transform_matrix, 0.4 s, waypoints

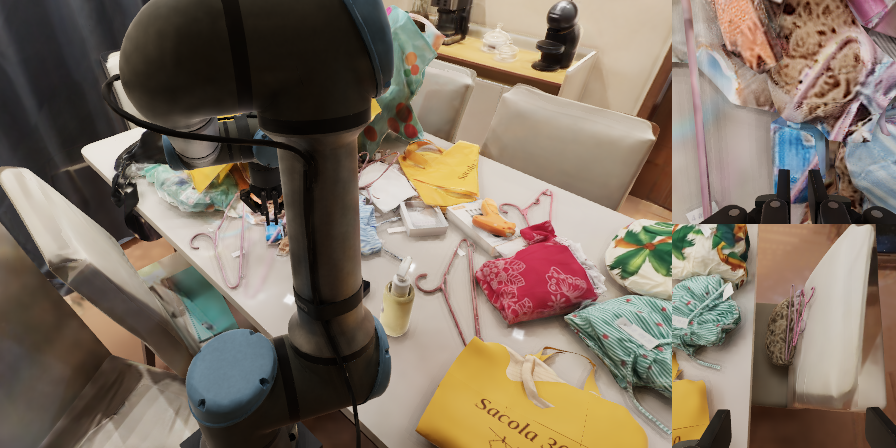R 369 -352 419, 47 2 -88, 1 -100 -2, 88. L 341 665 55, 0 0 -100, 79 -61 0, 15. Camera -119 -4 707, 55 54 -64, 70 -71 1
right matrix: 0.882 0.013 0.472 0.369 0.003 -1.000 0.021 -0.352 0.472 -0.017 -0.882 0.419; gripper: 0.088
left matrix: 0.608 0.794 0.001 0.341 0.794 -0.608 0.002 0.665 0.003 0.000 -1.000 0.055; gripper: 0.015

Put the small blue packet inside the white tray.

left matrix: 0.602 0.798 0.001 0.343 0.798 -0.602 0.002 0.666 0.002 0.000 -1.000 0.030
